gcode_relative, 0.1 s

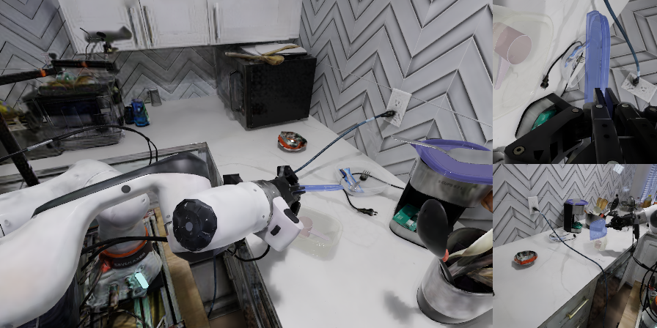R 424 -212 186, 82 36 -44, 20 55 81, 7. Camera 114 -558 577, 36 74 -57, 90 -44 -1

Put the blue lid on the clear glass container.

G91 G1 X-1.5 Y-6.8 Z-6.1 A3.5 B-0.9 C-0.1 S0.0
